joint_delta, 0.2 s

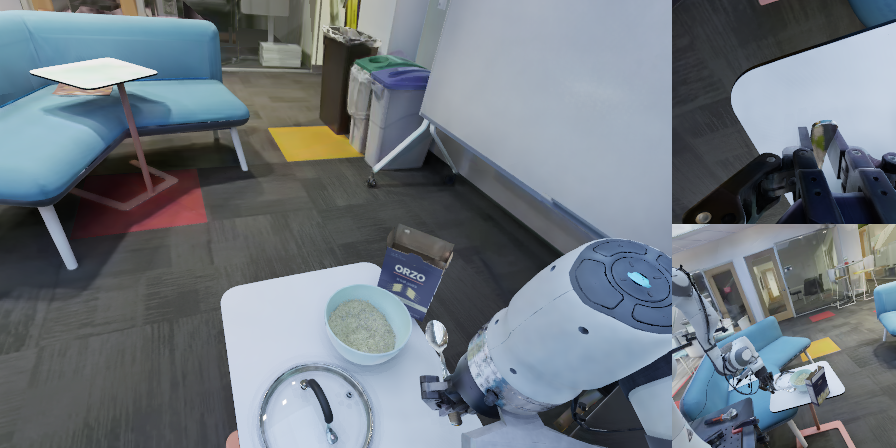R joints 78 41 -21 -137 2 174 93, 314 340 75, 20 -15 -97, 57 82 -1, 15. Camera 226 661 546, 64 -51 -58, -55 -83 12

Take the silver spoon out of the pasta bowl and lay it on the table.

R462572539540513546502485
